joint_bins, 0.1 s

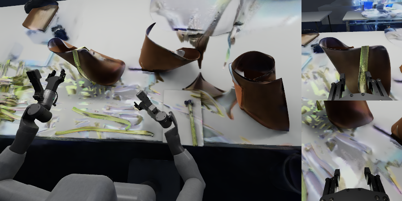R joints 18 12 -25 -97 7 42 25, 531 15 119, 63 64 -44, 72 -69 1, 52. L joints -53 80 47 -108 -93 17 32, 594 403 367, 98 8 -20, 8 -100 1, 44. Camera 151 -209 1021, 38 15 -91, 5 -99 -15

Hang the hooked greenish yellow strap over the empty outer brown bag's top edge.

136 125 118 135 126 130 134 183 128 127 128 128 128 128 128 158
